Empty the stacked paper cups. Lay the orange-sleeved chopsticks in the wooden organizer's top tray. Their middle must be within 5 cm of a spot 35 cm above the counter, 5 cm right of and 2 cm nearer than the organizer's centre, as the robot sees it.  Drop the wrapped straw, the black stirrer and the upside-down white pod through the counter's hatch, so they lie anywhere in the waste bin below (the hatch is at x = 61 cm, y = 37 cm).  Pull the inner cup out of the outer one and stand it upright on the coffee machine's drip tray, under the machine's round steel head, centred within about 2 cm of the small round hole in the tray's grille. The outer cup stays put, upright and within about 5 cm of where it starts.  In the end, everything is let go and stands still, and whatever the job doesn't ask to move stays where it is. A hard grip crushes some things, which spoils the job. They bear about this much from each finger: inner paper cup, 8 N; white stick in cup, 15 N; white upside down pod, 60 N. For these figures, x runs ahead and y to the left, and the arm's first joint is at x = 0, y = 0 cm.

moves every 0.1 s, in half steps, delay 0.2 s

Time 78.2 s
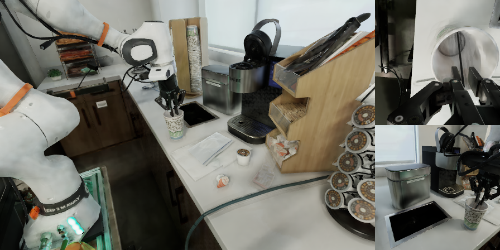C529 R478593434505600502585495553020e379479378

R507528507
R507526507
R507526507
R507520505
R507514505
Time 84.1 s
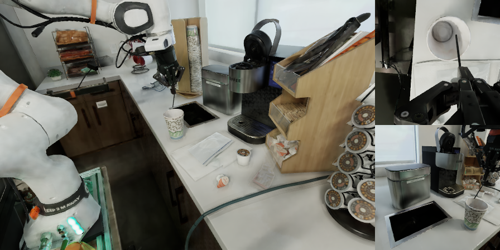C529 R481568432506600503585493553002e371480374

hold
hold
hold
hold
hold
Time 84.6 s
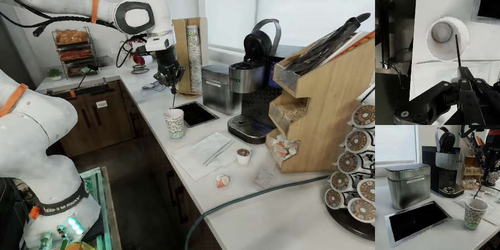C529 R481568433506600503585494553002e372480374

hold
R509500523500498498498
R519502548501494496498
R529504575503490495498
R537506592505488495498
R543506599508488497498
R545506605510488499498
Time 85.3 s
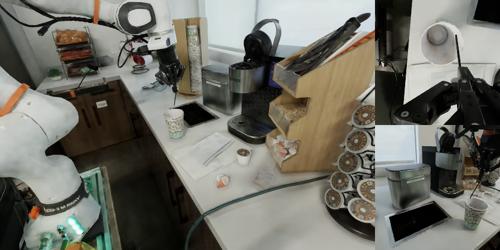C529 R482568438508600502582493556002e375480375

R546506609510488499498
R544506609512488500498
R542512609512488500498
R538516606514490500498
R528510583514494502498
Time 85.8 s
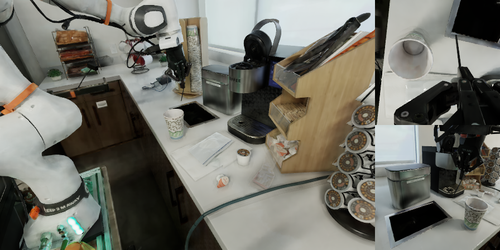C529 R489570454511599502577490563002e390477378

R526510579514494500498
R525524575512494498498
R526546581510492497498
R530564579505492495498
R534584566501494494498
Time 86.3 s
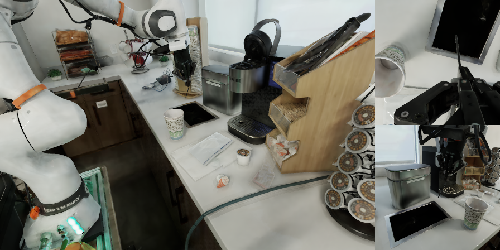C529 R494573468509599508574488566002e403478382

R535596558501496492498
R534596552501498492498
R528572542501498492498
R527556536503498492498
R524544537505498493498
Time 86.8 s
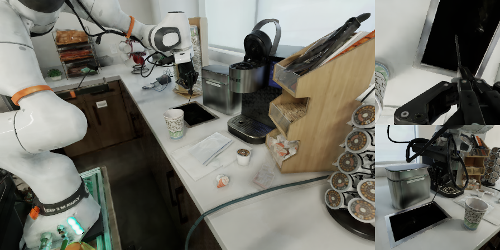C529 R496588477508599508573489567002e404486395

R521538535507496495498
R521532531507496495498
R520528529507498495498
R518522528507498493498
R516518528507498493498
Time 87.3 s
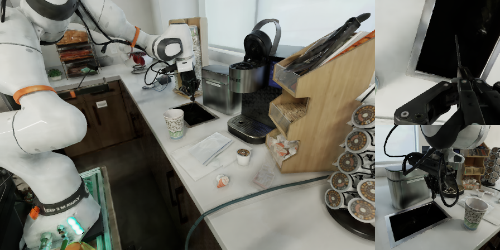C529 R498597479508599507573489568002e404491403

R514518526507498493498
R514518526507498495498
R516516526507498495498
R516510524507498495498
R515504522507498495498
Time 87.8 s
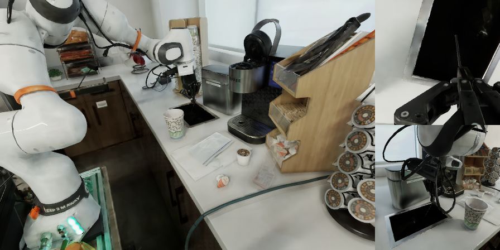C529 R498601481509599507573489568002e404494405

R515500520507498495498
R513498520507498495498
R511498521507498495498
R511498521507498495498
R510500515505498495498
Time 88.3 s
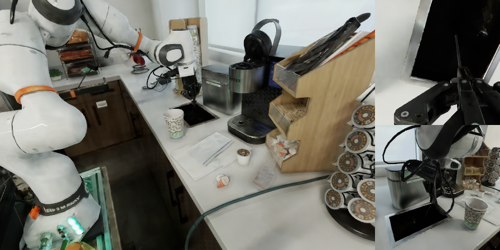C529 R499602481509599507573489568002e404495406

R507500509
R505500503
hold
hold
hold
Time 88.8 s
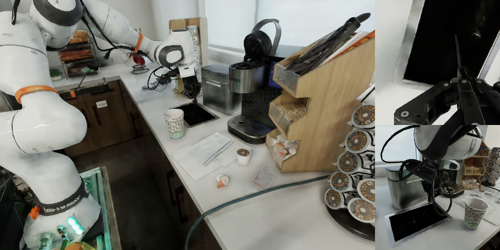C529 R500602484511599510572485568002e404496407

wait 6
R496500501
R496500501
hold
hold
hold
hold
R498502498500500500516
R498502498500500500516
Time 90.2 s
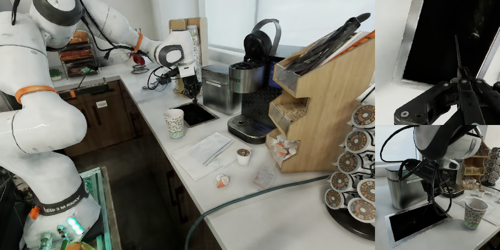C529 R500602484511599510572485568002e404496407

R498502498500500500514
hold
hold
hold
hold
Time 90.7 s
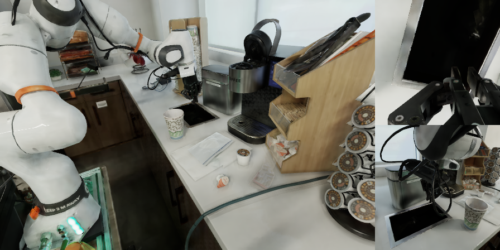C529 R500602484511599510572485568018e404496407

hold
hold
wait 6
R489486481
R478472461500496500500
R460452431502494500500
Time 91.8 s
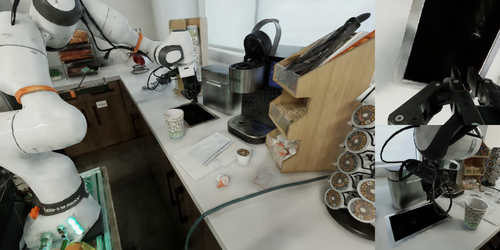C529 R500602483511599510572485568018e403495406

R440436410502492500500
R426426392502490502500
R417428387505488505500
R425456416505492509500
R429474429506494511500
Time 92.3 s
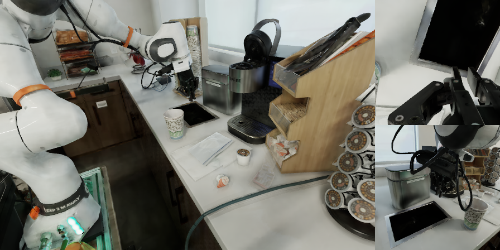C529 R497591471517598509569482570018e397487397

R441490444503496510500
R446478435501496506500
R456482450
R457478440498496498500
R454476430496494499500
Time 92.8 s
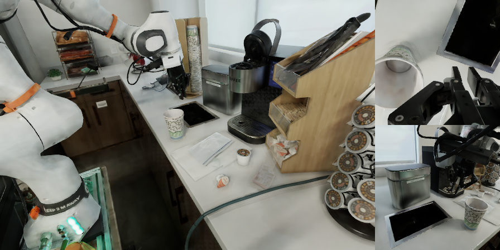C529 R487583458512598514567481572018e393476376

R454472418495494497500
R450480406493494495500
R448492403493494493500
R446504405493496493500
R457506423493496495500
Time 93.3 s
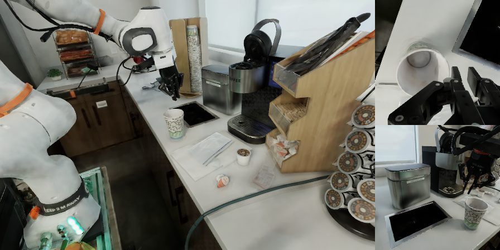C529 R480580448511598517564480574018e382476370

R462512433493498497500
R467514442494498499500
R470518448
R473518453
R476516461496498499500
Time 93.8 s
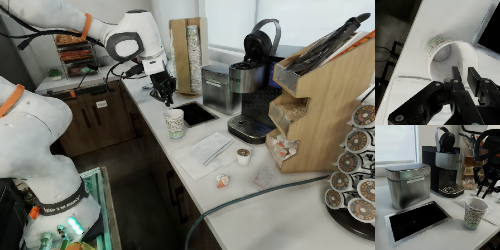C529 R474582437513598517562479575018e369479366

R479512467
R482510470
R484508472
R486508474
R488508475496498499500
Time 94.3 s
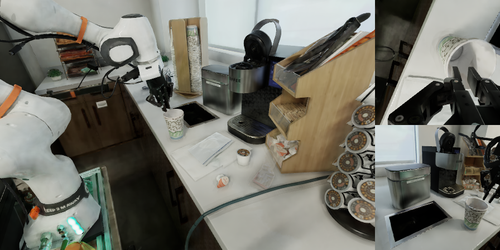C529 R471585432512598516562479576018e366480364

R491506479
R494504485
R494502489
R495502491
R495502491
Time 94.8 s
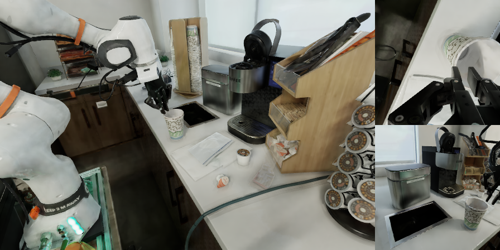C529 R470586430513598516562480576018e364481363

R495502491
R495500493
R495500495
R495500497
R496500499
R496502499
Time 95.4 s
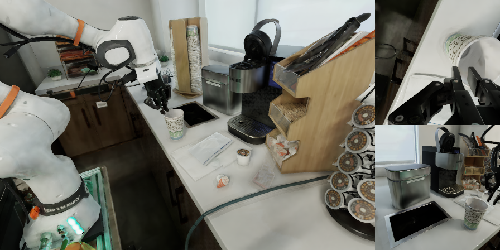C529 R469586429513598515561480576018e363481363

hold
hold
hold
hold
hold
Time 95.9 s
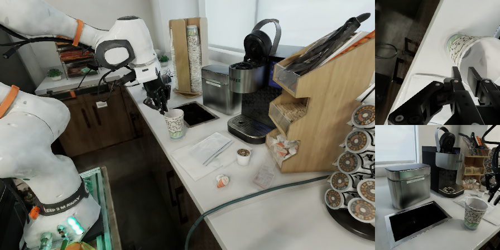C529 R469586429513598515561480576018e362482363

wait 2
R504506501
R504512501
R507522503
R509528505
R511528506
R513526508504500499491
R515526508504500499491
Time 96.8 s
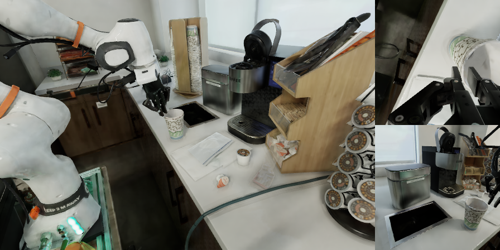C529 R468588429512598514561482577018e362481363

R515524508504500497494
R515524508
R513524508
R513520506
R513514506
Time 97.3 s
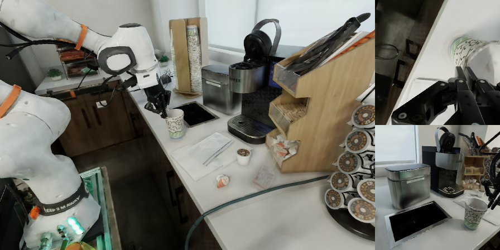C529 R468591429512598514561481577009e365480364

R511514505
R511514505
R511514505
R511514505
R507514503
R504514501
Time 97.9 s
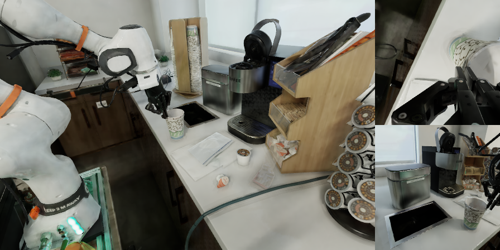C529 R469592430514598515561480577009e366480364

R502514500
R500512500
R500512500
R500512500
R500512500
R500512500
R500512500
R500512500
R500512500
R500498500
R500484500
R500480500
R500476498
R500476498498500502508
R500476498498500502508
R500478498498500502505
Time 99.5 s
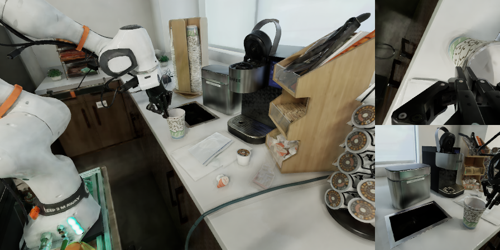C529 R470592430514598515561479576010e367480364

R500478498
R499480496
R501480496
R501482496
R501488496
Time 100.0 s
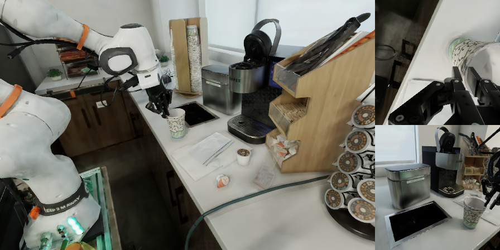C529 R470591430513598516561480576017e366480364

R499494496
hold
hold
hold
hold
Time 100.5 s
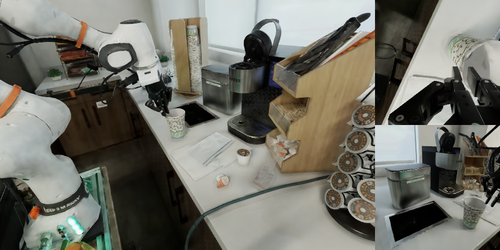C529 R470588430513598515561480577017e365480364

hold
R502506502
R505510503
R509516507
R511520508
R511520508
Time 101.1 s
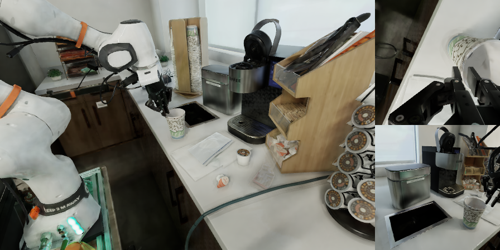C529 R470588430513598515561480577017e365480364

R512522510
R512522510
R512524512
R510526511
R509522509
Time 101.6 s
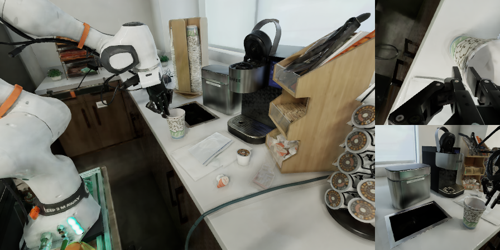C529 R470590429512598514561482577017e367479364

R509518509
R509514507
R509512507
R509512507
R509512507
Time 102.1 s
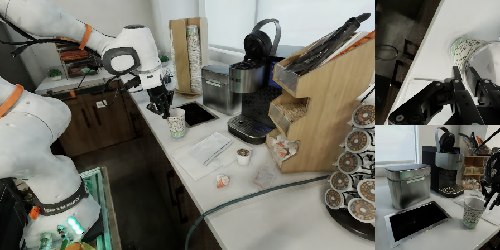C529 R470592430511598514561482577017e369479365

R507512505
R505508503
R502504502
hold
hold
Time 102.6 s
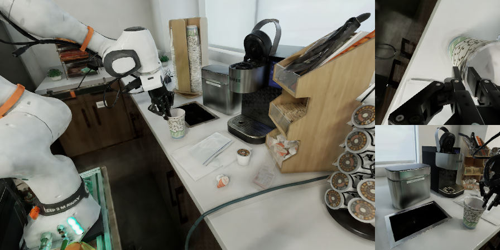C529 R471594431513598514561481577017e371478365

hold
hold
R498498500502500500492
R498498500502500500492
R498498500502500500495
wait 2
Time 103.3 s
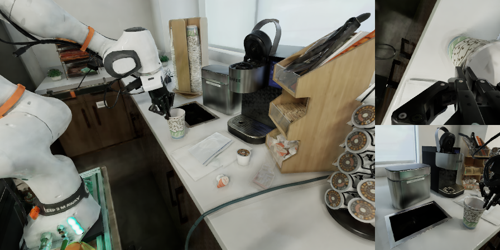C529 R472594431513598515561480577009e371478366

hold
hold
hold
hold
hold
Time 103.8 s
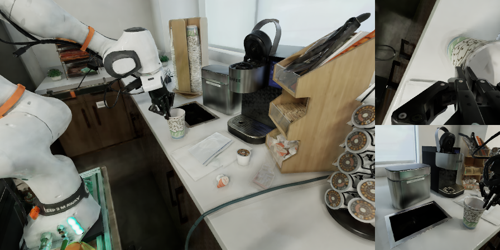C529 R472594431513598515562480576009e371478366

hold
hold
hold
hold
hold
hold
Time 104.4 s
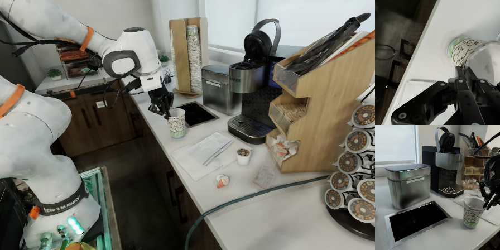C529 R471593431513598515561480576009e370478365

hold
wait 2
R500500500500500500493
R500500500500500500493
R500500500500500500493
hold
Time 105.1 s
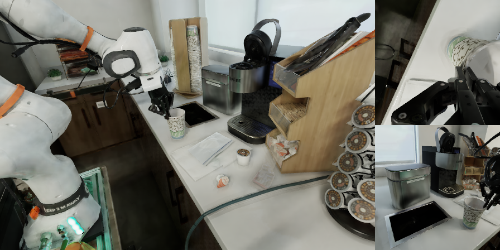C529 R471593431513598515561480577006e370478365

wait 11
R500496500
R500492500
R500486500
R500478500
R498470500
R496454501
